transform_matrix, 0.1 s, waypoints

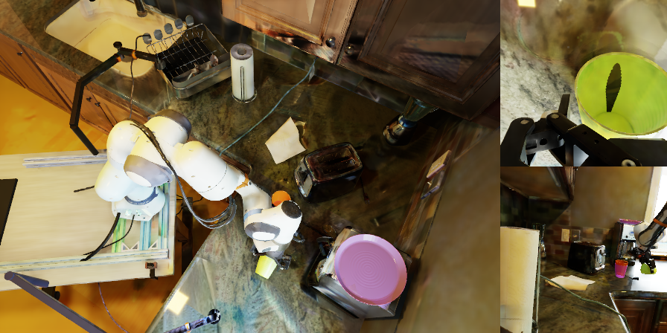R 479 -311 25, -18 -30 -94, 86 -51 -1, 88. Camera 375 -519 1281, 5 45 -89, 100 -7 2
matrix: 0.475 0.861 -0.184 0.479 0.806 -0.509 -0.301 -0.311 -0.352 -0.006 -0.936 0.025; gripper: 0.088

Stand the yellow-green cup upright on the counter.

matrix: 0.475 0.862 -0.177 0.478 0.810 -0.507 -0.295 -0.313 -0.344 -0.003 -0.939 0.023
